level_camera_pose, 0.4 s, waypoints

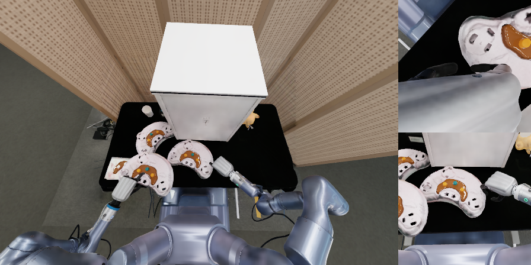R 117 775 67, -19 98 -11, -71 -6 70, 21, tips 6 101 107, -7 123 137, -14 88 86, -30 82 72, -47 87 66. L -325 748 -4, 33 91 25, 24 -34 91, 66, tips -14 98 126, -8 151 141, 8 84 88, 24 83 75, 41 91 65. Camera 901, 2 93 37, 100 -2 0
R529694267481598489429494570021t500500500i500500500m500500500r500500500l500500500 L419687249533591525524466591066t500500500i500500500m500500500r500500500l500500500

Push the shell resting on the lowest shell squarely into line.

R542692265479597488433495574020 L419687249533591525525466591023
